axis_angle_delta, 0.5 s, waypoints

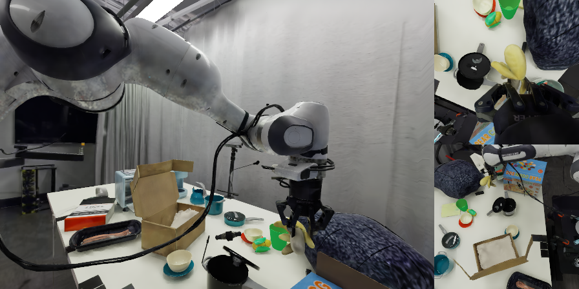R 671 -259 188, 5 3 -100, 52 -85 0, 38. Camera 182 -407 444, 72 69 -4, 69 -72 4

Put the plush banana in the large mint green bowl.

position: 0.9 -8.0 -0.3; rotation: -0.31 0.02 -0.95 8.7; gripper: 0.0
